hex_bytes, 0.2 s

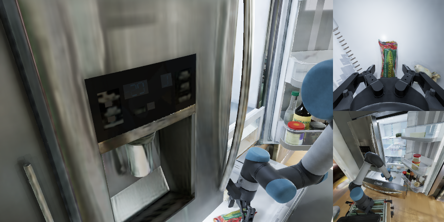R 242 779 646, -20 98 -4, -24 -1 97, 85. Camera 617, -2 43 90, 100 5 0

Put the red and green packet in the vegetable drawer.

7F780181D800800800009
